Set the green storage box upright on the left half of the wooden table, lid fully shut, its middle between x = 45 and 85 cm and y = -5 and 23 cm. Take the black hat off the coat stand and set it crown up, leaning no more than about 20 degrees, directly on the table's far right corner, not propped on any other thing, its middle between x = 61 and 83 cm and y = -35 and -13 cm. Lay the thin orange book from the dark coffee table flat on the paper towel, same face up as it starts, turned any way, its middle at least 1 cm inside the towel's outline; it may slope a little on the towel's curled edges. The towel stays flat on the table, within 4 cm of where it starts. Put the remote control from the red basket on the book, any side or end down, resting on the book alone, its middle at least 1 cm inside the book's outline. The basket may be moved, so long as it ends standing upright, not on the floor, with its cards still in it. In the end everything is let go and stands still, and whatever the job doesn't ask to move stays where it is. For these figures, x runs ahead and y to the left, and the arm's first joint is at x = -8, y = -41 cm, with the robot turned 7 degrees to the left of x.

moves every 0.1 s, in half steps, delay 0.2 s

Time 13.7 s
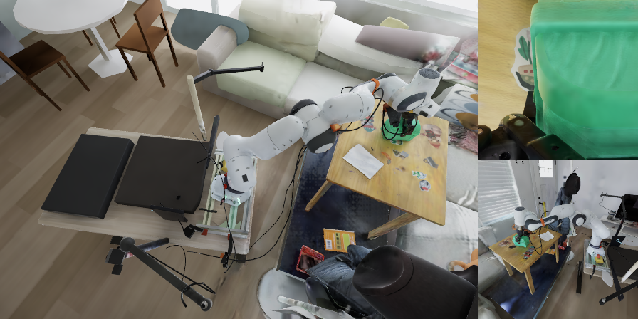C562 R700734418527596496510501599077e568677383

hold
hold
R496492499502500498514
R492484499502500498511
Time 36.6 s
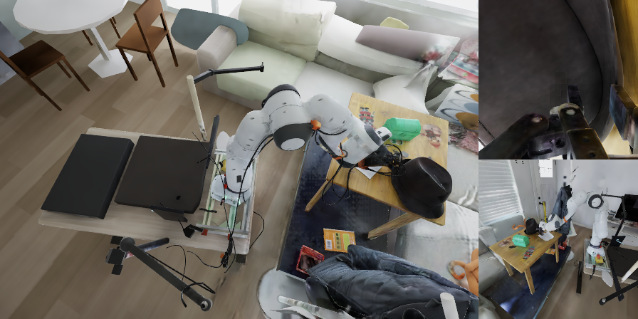C562 R678734366578551463461585536028e534641365

R416430525500506502500
R405418518500508502500
R410434480506518503507
R419458445514526504507
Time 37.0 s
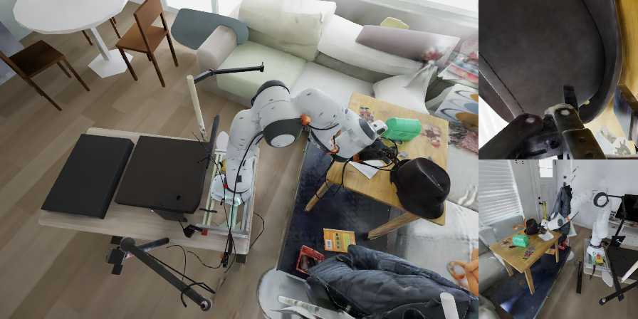C562 R670726370578552465462584539031e525637365

R438484433514528504506
R450504419515530506500
R455512411519532507500
R464514423517528506500
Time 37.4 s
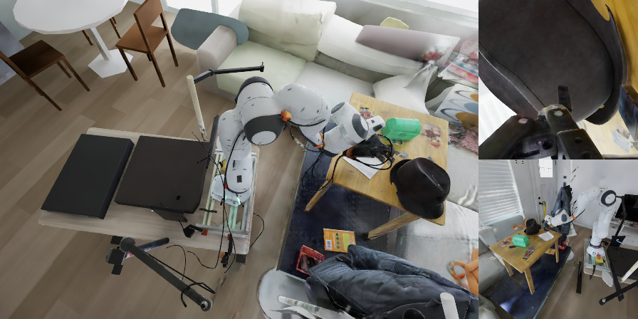C562 R660718365574554461468581550038e512633364

R462512420520530505500
R460512420522530503500
R465512429520528503500
R461516426522528503500
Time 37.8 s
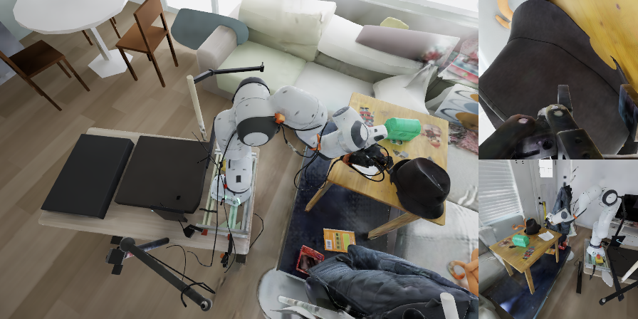C562 R655719353567559456476574562038e509633363

R459520426524530501500
R464518437522528501500
R462524434524530501500
R458528434528532500500
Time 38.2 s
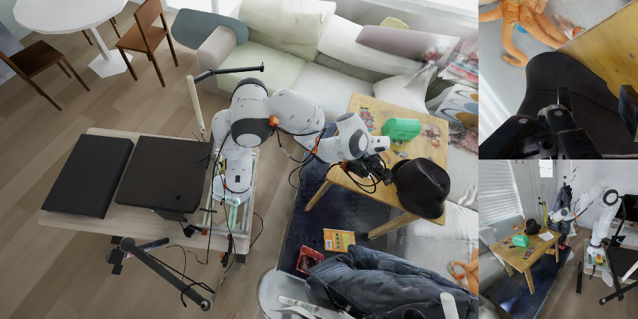C562 R649721341560564452486567573038e506632362

R463526443524526501500
R461532442526528501500
R458538440526530499500
R464536451524526501500
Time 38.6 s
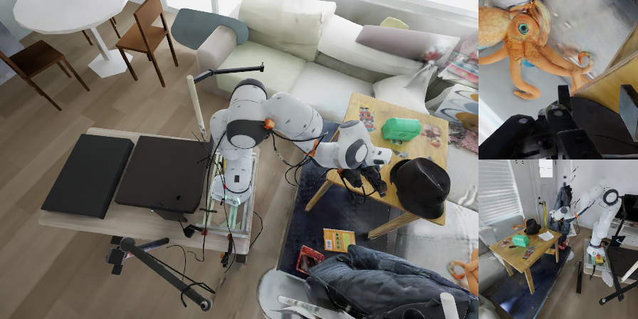C562 R644724331553570451498558581038e504632361

R460544450526528501500
R458552450528530500500
R463548457524526501500
R463556457524528501500
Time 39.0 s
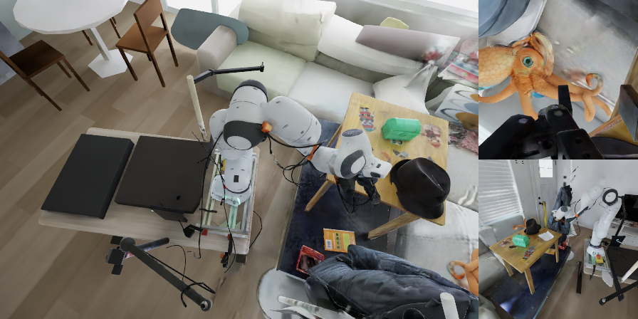C562 R637729322546575452510548587038e503632360

R461564457526532501500
R469560464524528501500
R469570464524530501500
R469576464526532501500
